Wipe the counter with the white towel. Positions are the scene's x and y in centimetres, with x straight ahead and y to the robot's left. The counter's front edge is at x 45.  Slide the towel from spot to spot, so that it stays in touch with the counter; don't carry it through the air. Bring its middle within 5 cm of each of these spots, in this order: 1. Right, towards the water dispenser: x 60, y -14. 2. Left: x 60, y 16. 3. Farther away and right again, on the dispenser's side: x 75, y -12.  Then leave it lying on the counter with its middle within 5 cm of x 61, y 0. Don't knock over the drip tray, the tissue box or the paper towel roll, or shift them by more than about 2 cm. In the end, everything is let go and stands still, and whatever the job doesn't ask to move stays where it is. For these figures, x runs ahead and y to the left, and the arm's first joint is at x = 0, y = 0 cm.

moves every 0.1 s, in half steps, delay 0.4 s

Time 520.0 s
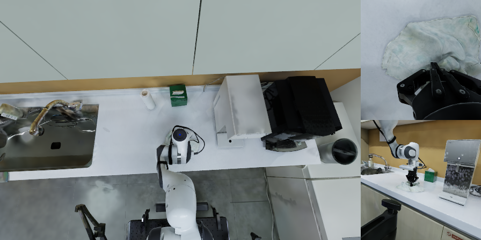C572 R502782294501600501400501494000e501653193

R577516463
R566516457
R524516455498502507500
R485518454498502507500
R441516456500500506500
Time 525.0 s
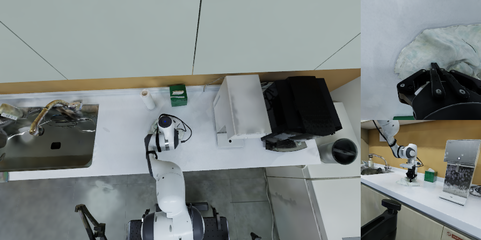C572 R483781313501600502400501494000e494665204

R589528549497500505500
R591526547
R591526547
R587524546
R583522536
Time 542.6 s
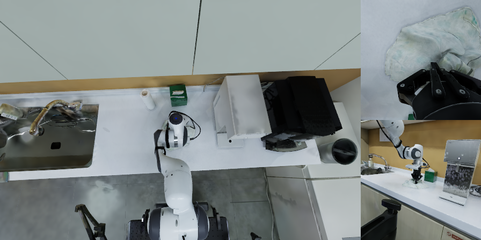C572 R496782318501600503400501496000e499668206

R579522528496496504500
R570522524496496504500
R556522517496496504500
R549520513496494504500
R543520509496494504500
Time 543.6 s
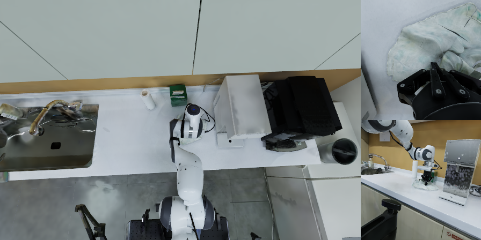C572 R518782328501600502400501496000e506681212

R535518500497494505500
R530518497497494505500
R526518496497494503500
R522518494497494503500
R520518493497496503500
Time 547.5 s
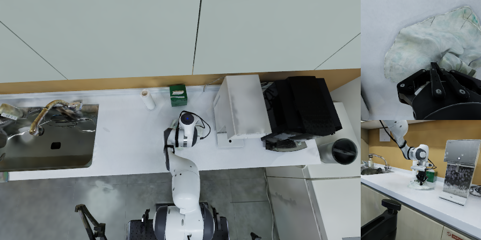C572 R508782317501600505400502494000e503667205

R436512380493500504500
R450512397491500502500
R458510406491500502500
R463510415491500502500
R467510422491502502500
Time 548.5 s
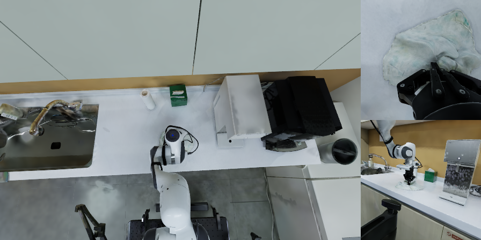C572 R490782296501600504400501494000e497653194

R491484460494502503500
R495484464494502503500
R496484466
R496484469
R496484469
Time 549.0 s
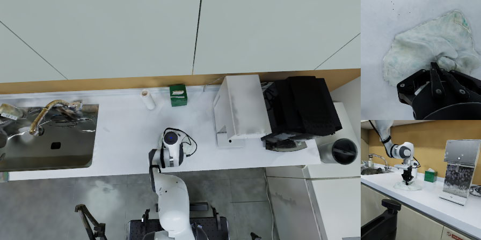C572 R488782292500600503400501494000e496651192

R497484473
R497486481
R499488493
R501492501
R503496506
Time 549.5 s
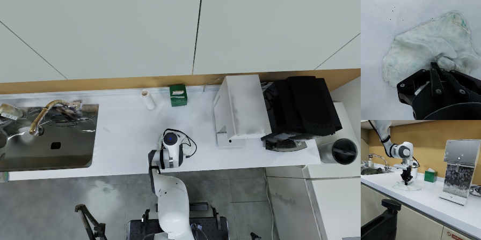C572 R488782289500600501400500494000e496650190

R503500506
R503502506
R501502504
R500502506
R498502504
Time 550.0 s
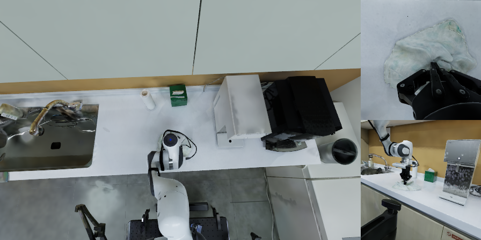C572 R487780287499600501400500495000e496649188

R500504506
R500504506
R501504504
R501504504
R501460501500498500540
R500416497500498500540
R501372483500498500540
R502342466500500500540
R503342446501500499540
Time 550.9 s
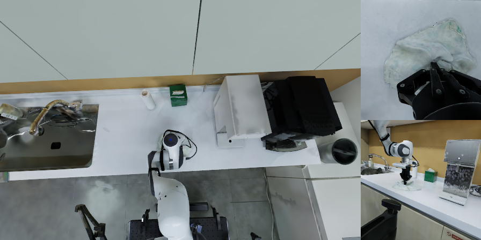C572 R487779287499600501400499495001e496648187

R504352432501500499540
R503406438500500500540
R504452451500500500537
R505488466500500500529
R504506478500500500520
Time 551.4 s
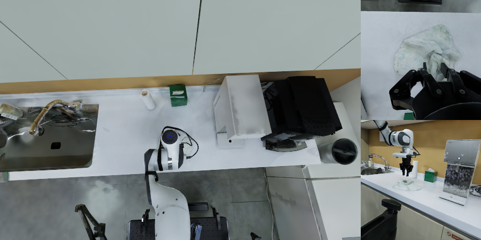C572 R487757286499600501400499494042e496642178

R504508486500500500511
R502504490
R503500495
R500496497
R500494500
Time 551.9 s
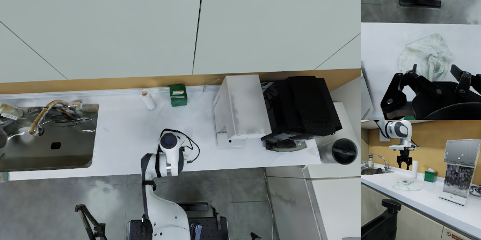C572 R488748280500600500400500494082e496637169

R500496500
hold
hold
hold
hold
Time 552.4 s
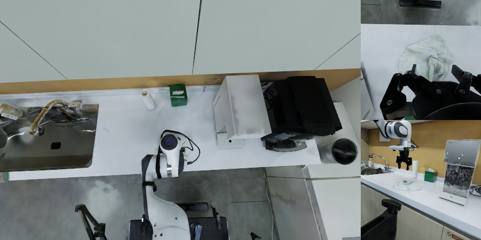C572 R488749279500600500400500494083e496637168

hold
hold
hold
hold
hold
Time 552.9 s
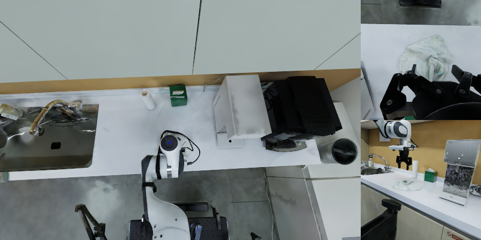C572 R488748279500600501400500494083e496636168

hold
hold
hold
hold
hold
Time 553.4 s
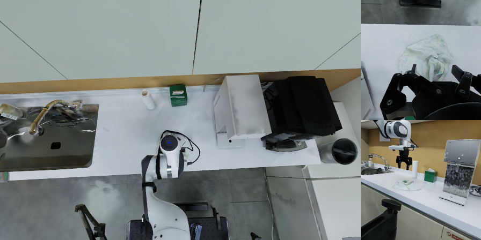C572 R488748279500600501400500494083e496636168

hold
hold
hold
hold
hold
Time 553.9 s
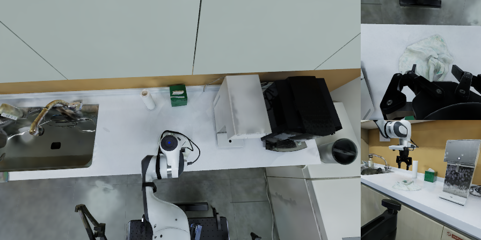C572 R488748279500600501400500494083e496636168

done
